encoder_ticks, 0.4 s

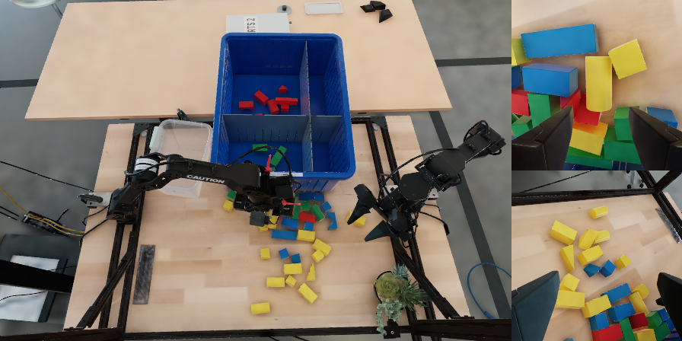R joints 32 34 37 -38 1 -39, -122 -253 226, -43 70 -57, 48 71 51, 67. L joints -2 125 103 -54 2 103, -20 -18 85, -6 -23 -97, 24 94 -24, 40. Camera -334 20 1026, 44 0 -90, -2 -100 -1
2413,2436,2474,1616,2059,1606,67,2031,3473,3218,1428,2075,3216,40

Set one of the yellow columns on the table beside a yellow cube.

2413,2436,2474,1616,2059,1606,68,2026,3531,3279,1392,2068,3205,41
